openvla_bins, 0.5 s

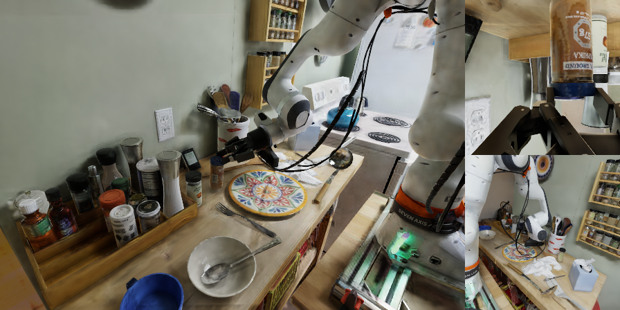R -35 9 750, -88 44 -17, 36 41 -84, 47. Camera 468, 4 -89 -45

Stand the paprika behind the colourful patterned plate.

123 140 132 127 128 128 24
